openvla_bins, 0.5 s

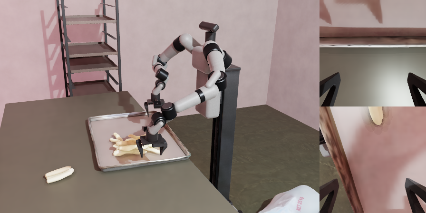R -24 50 2013, 1 95 30, -99 5 -11, 89. L -40 226 1564, -4 87 50, 96 -10 26, 89. Camera 836, 0 -94 -34

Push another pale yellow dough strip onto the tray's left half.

done
